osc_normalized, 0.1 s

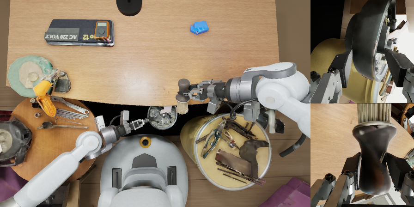R 393 -157 295, 12 62 -78, -53 70 47, 36. L 281 -31 108, 31 -83 -47, 16 -44 88, 47. Camera 306 -21 871, 7 -5 -100, -1 -100 5

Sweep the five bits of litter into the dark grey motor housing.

[0.004, -0.025, 0.010, 0.002, 0.003, 0.005, 1.00, 0.000, 0.000, 0.000, 0.000, 0.000, 0.000, 0.94]
